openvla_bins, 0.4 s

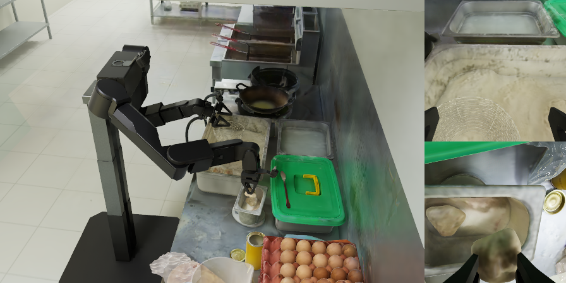R 154 198 1666, 2 93 36, -25 35 -90, 29. L 84 -112 2078, 92 37 11, -13 58 -81, 99. Camera 1284, 0 -83 -56

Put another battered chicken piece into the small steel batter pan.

129 163 144 127 132 132 65 128 128 128 128 128 128 253
